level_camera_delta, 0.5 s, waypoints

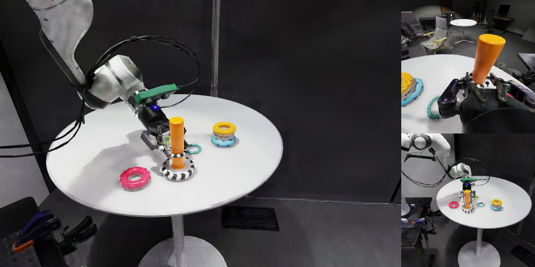R -69 393 608, 61 51 -60, -70 -1 -72, 61. Camera 482, 0 48 88, 100 0 0

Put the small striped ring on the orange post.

R502549507499501499460
